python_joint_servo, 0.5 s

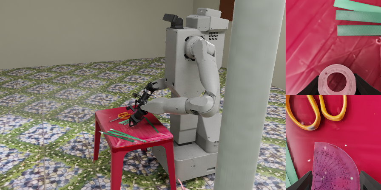R joints 34 -22 13 128 -34 -47 -29, 331 -175 25, 60 8 -79, 7 -100 -5, 57. L joints 27 51 -66 -111 47 42 -2, 458 71 27, 34 -47 -82, -82 -58 -1, 40. Camera 979 1692 870, -33 -88 -34, -94 35 0
right.servo_j([0.602, -0.379, 0.235, 2.237, -0.600, -0.821, -0.499])
right.gripper.move(0.057)
left.servo_j([0.477, 0.895, -1.151, -1.931, 0.822, 0.738, -0.040])
left.gripper.move(0.040)

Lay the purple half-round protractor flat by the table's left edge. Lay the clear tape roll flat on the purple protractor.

right.servo_j([0.596, -0.401, 0.239, 2.297, -0.642, -0.846, -0.548])
right.gripper.move(0.053)
left.servo_j([0.516, 0.919, -1.165, -1.972, 0.870, 0.753, -0.064])
left.gripper.move(0.035)
